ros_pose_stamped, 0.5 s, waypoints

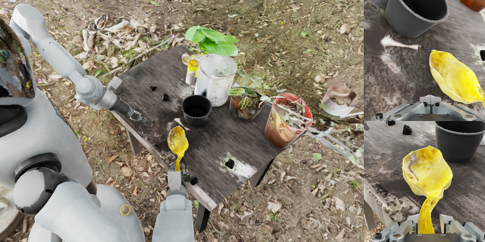R 399 -151 64, 50 65 -57, 82 -57 6, 28. L 392 57 118, 54 -47 -70, -5 -85 53, 0. Camera 118 -563 1048, 34 48 -81, 82 -58 0
right_pose: {position: {x: 0.3987, y: -0.1512, z: 0.0640}, orientation: {x: -0.780, y: -0.422, z: -0.422, w: 0.189}}
right_gripper: {position: 0.0280}
left_pose: {position: {x: 0.3917, y: 0.0571, z: 0.1176}, orientation: {x: 0.920, y: 0.055, z: 0.278, w: 0.270}}
left_gripper: {position: 0.0000}

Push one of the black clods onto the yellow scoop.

right_pose: {position: {x: 0.4529, y: -0.3441, z: 0.1175}, orientation: {x: -0.695, y: -0.616, z: -0.323, w: 0.181}}
right_gripper: {position: 0.0000}
left_pose: {position: {x: 0.3859, y: -0.0897, z: 0.0774}, orientation: {x: 0.918, y: 0.081, z: 0.255, w: 0.294}}
